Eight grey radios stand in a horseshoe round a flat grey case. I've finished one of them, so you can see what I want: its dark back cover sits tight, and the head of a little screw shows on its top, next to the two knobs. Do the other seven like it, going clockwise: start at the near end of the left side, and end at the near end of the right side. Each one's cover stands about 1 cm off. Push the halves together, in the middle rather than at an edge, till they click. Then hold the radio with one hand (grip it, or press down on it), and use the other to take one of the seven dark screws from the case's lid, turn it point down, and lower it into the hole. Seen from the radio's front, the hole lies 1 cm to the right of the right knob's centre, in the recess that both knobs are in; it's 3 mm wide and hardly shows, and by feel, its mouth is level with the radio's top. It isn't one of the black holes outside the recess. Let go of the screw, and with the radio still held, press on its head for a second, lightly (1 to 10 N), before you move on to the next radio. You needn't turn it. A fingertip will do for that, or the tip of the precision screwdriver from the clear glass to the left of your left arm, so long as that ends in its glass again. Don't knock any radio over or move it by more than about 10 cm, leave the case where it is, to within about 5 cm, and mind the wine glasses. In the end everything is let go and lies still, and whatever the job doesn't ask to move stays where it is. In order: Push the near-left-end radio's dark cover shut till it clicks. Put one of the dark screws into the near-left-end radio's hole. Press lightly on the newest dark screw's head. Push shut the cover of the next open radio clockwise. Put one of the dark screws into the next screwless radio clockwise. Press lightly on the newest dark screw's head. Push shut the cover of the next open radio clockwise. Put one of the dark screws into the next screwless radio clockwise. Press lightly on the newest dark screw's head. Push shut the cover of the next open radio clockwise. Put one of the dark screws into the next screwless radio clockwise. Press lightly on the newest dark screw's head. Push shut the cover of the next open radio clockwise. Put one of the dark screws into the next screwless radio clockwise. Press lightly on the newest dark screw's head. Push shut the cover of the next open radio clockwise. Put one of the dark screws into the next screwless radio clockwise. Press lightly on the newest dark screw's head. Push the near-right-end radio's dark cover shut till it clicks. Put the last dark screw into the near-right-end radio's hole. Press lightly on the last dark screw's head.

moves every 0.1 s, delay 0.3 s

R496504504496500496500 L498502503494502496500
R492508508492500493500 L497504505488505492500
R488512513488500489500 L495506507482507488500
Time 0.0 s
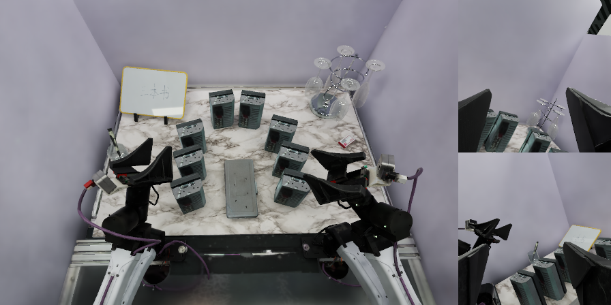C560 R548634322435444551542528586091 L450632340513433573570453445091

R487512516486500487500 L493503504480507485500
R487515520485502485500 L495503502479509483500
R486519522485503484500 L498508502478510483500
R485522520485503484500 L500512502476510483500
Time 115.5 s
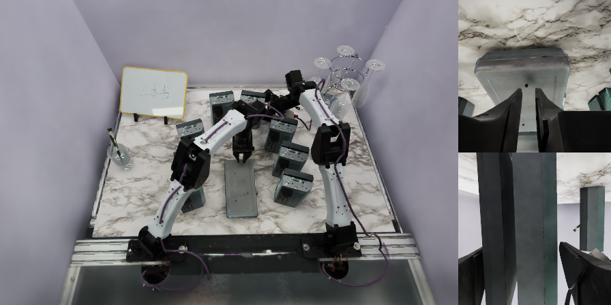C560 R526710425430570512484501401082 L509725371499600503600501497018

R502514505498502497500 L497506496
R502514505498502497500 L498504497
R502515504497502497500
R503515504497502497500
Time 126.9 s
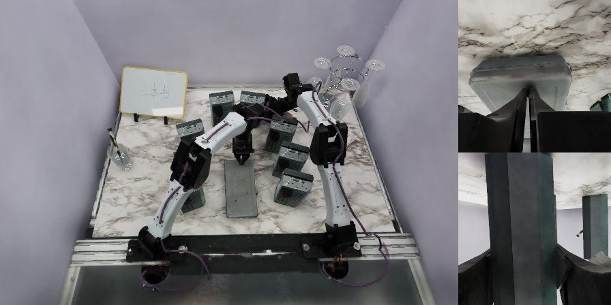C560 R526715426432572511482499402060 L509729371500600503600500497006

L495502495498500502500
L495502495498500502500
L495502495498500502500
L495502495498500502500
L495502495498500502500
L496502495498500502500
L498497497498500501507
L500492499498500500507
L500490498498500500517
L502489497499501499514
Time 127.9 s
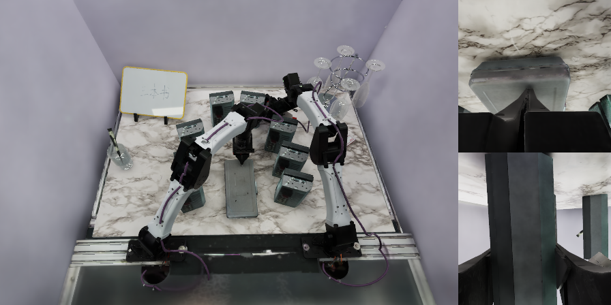C560 R526715426432572511482499402060 L509729372500600504600500497000

L504489497500501498510
L508489497500501497500
L508489498500501496500
L508489498500501496500
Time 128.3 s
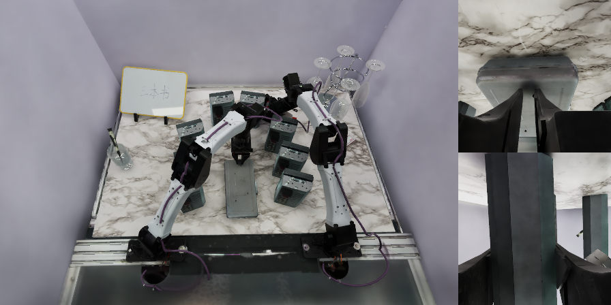C560 R526715426432572511482499402060 L507729372497600502600503498016

L509489499501501496500
L509489499501501496500
L509489499501501496500
L508491499501501496500
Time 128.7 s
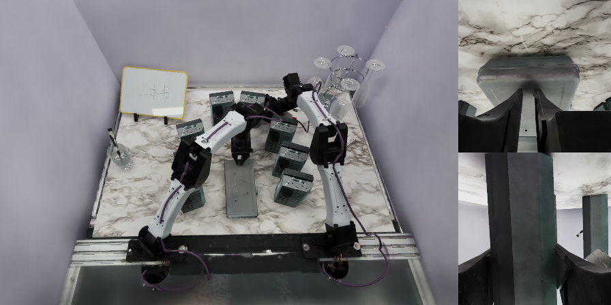C560 R526715426432572511482499402060 L507729371497600501600503498017

L506493499
L504495498
L503496499
L502496499
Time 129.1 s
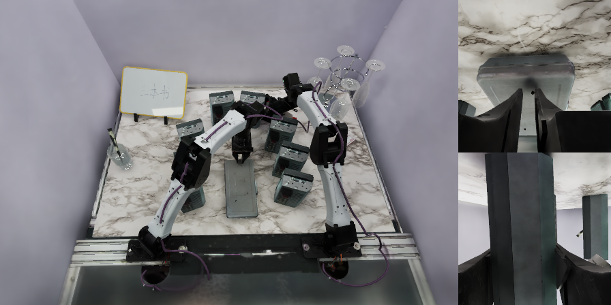C560 R526715426432572511482499402060 L508728372498600502600502498017

L502496500
L501496500
L501496500
L501496500
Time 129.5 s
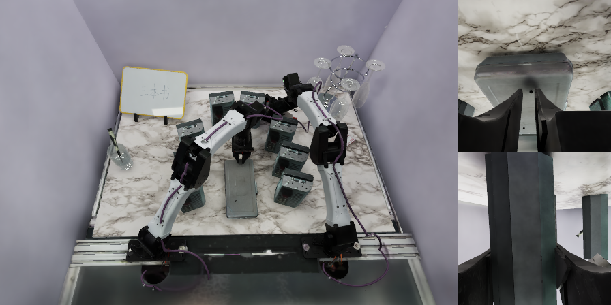C560 R526715426432572511482499402060 L508728372499600502600501498017

L501496500
L501497500
L501497500
L500497500
L500497500
L500497500
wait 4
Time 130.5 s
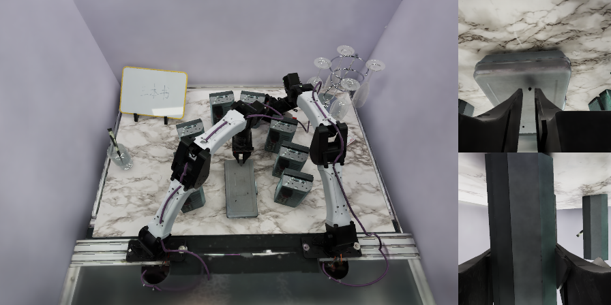C560 R526715426432572511482499402060 L509726372500600502600500498017

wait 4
L501503498499500501494
L502505497499500501494
L502506497
L502507498
L500508499
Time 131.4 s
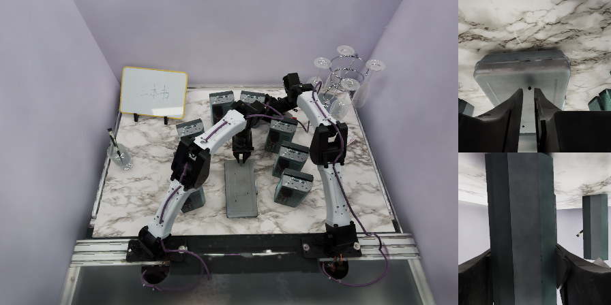C560 R526715426432572511482499402060 L509726372500600502600500497014

L498509499
L499511500
L499512501
L501510502
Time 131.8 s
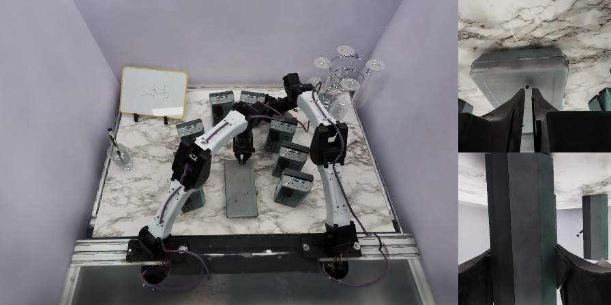C560 R526715426432572511482499402060 L509727371499600502600501497012

L501509503
L502506503
L502506504
L502505503
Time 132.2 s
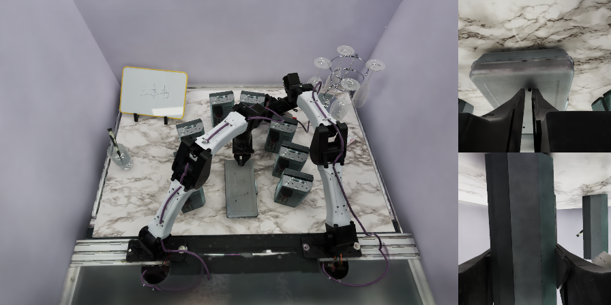C560 R526715426432572511482499402060 L509728370498600501600502497012

L502505503
L501505503
L501504502
L500504501
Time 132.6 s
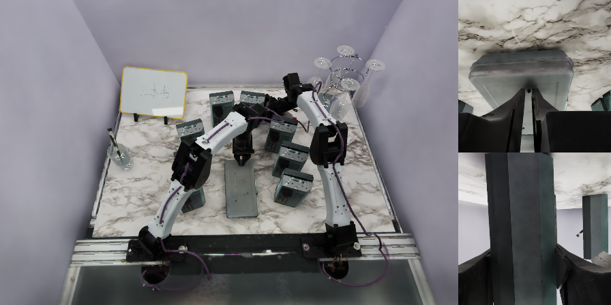C560 R526715426432572511482499402060 L509729370499600501600501497012

L499503500
L499503500
L499502500
L499502500
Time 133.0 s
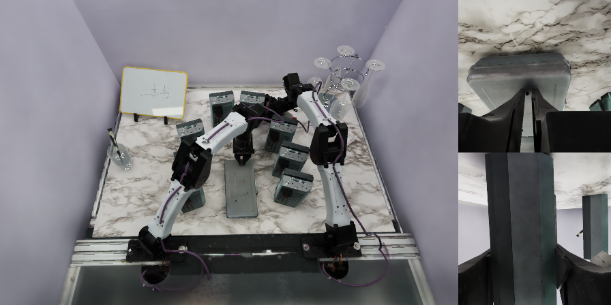C560 R526715426432572511482499402060 L509729371499600502600501497012

L499502500
L499502500
L499502500
L499502500
L499502500
L499502500
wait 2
L500501499500500500495
L500501499500500500495
L500501499500500500495
L497501499
L497501500
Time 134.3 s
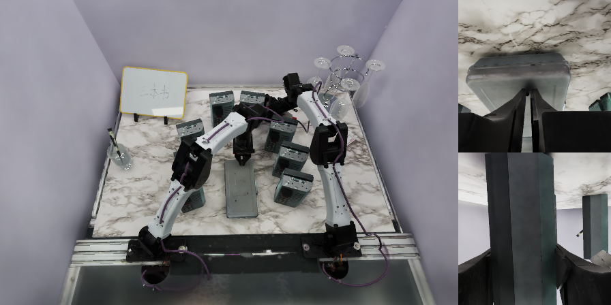C560 R526715426432572511482499402060 L510729371500600502600500497007

L497501500
L497501499
L497501499
L497501499
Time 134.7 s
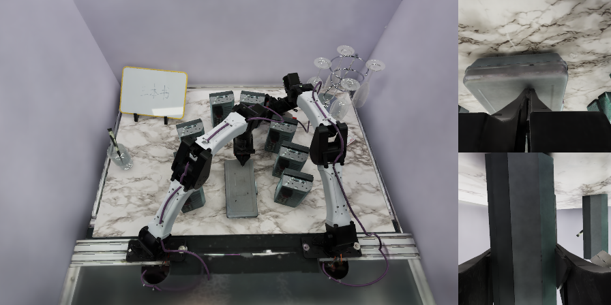C560 R526715426432572511482499402060 L510729371501600502600499498003

L497501500
L497501499
L497501500
L498501500
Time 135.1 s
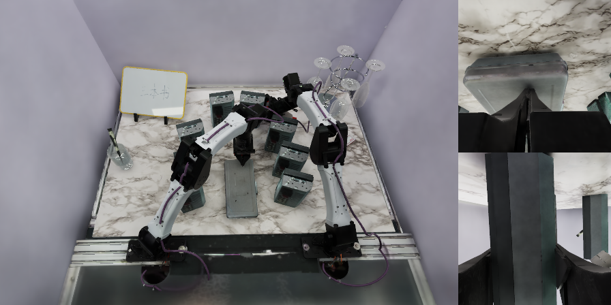C560 R526715426432572512482499402059 L510729371501600502600499498003

L498501500
hold
hold
L498501501
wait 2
L499495500
L499489500
L501479507508501500500
L506470514516502497500
L512461522524503492500
L516452526529504489500
L521445533534505485500
L525442540536505483500
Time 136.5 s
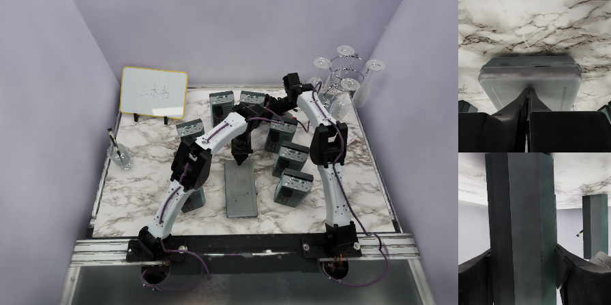C560 R526715426432572512482499402059 L506729371493600506600507497003

L526447543537505483500
L527452545537505483500
L528456546536506484500
L530454547537506484500
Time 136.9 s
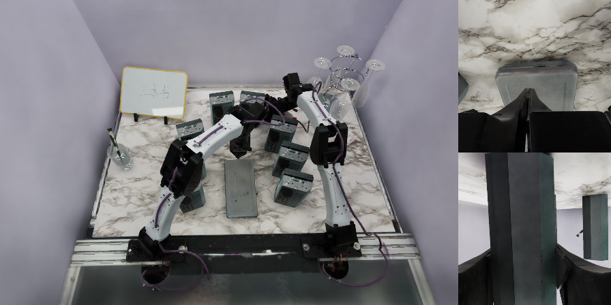C560 R526715426432572512482499402059 L505720378496595530600506495003

L532448549538506483500
L533442549540506482500
L532444539532506483500
L533436540533506483500
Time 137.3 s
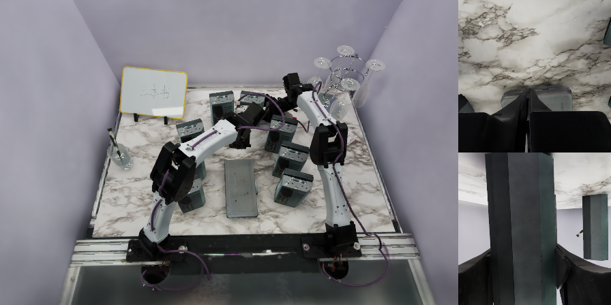C560 R526715426432572512482499402059 L506717387500585553600504493003

L531441531526505485500
L531437533529505485500
L532430534530505486500
L529435528526505486500
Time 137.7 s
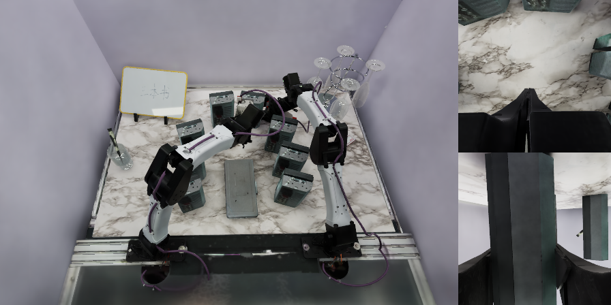C560 R526715426432572512482499402059 L509711397505571571600502490003

L530427530528505486500
L526436523523505487500
L525438520521505488500
L527434524522505488500
